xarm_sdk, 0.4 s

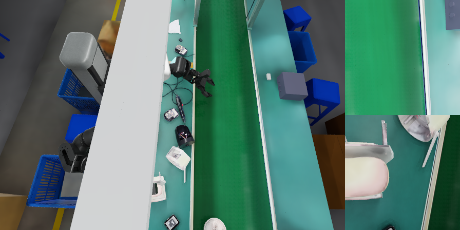R 93 -506 298, 34 8 -94, 21 -98 0, 92. L 481 223 138, 80 -14 -58, -17 -99 1, 92. Camera 214 -514 1368, -3 39 -92, 100 7 0
right.set_servo_cartesian([93.5, -505.8, 297.9, -179.8, -20.2, 12.3])
right.set_gripper_position(850)
left.set_servo_cartesian([480.5, 223.0, 138.0, 179.3, -54.3, -8.9])
left.set_gripper_position(850)

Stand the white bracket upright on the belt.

right.set_servo_cartesian([103.5, -499.2, 263.9, -180.3, -19.8, 13.0])
